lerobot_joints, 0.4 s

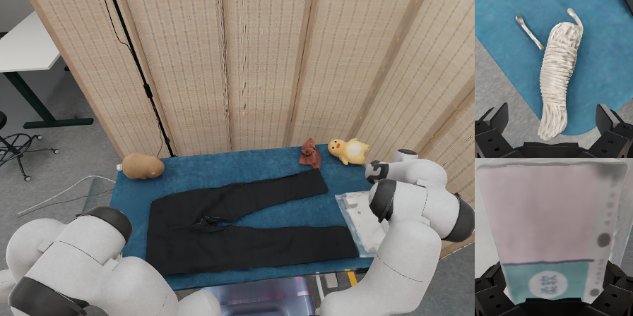R joints -24 40 -11 -99 -6 123 -78, 471 -613 36, -34 -2 -94, 7 -100 0, 85. L joints 33 17 38 -134 -45 133 96, 201 691 96, 31 -18 -93, -56 -83 -2, 85. Camera -40 70 1098, 63 1 -78, -1 -100 -3
{"right_j1.pos": -23.9, "right_j2.pos": 40.4, "right_j3.pos": -11.0, "right_j4.pos": -99.4, "right_j5.pos": -5.8, "right_j6.pos": 123.0, "right_j7.pos": -78.3, "right_grip.pos": 100, "left_j1.pos": 33.4, "left_j2.pos": 17.2, "left_j3.pos": 38.3, "left_j4.pos": -133.8, "left_j5.pos": -44.9, "left_j6.pos": 133.0, "left_j7.pos": 95.8, "left_grip.pos": 100}

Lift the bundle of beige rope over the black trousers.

{"right_j1.pos": -23.1, "right_j2.pos": 36.9, "right_j3.pos": -10.6, "right_j4.pos": -95.5, "right_j5.pos": -5.8, "right_j6.pos": 115.5, "right_j7.pos": -77.6, "right_grip.pos": 100, "left_j1.pos": 36.4, "left_j2.pos": 24.1, "left_j3.pos": 35.2, "left_j4.pos": -130.1, "left_j5.pos": -45.3, "left_j6.pos": 131.9, "left_j7.pos": 103.1, "left_grip.pos": 100}
